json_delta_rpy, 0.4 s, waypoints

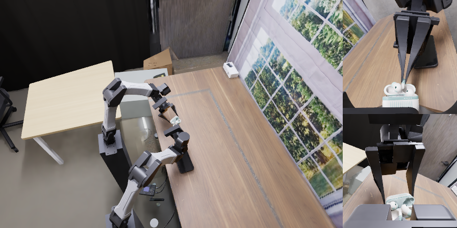R 421 175 102, 4 99 -10, 90 1 43, 4. L 417 239 100, 39 -84 -38, -88 -23 -42, 57. Camera 191 -502 1197, 16 57 -80, 96 -27 0

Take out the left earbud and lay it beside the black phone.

{"right": {"position": {"x": -2.9, "y": -19.8, "z": 15.4}, "rotation": {"roll": -1.2, "pitch": 0.7, "yaw": -1.5}, "grip": 0.00}, "left": {"position": {"x": -0.6, "y": -0.2, "z": -0.2}, "rotation": {"roll": -0.1, "pitch": 0.2, "yaw": 0.0}, "grip": 0.22}}
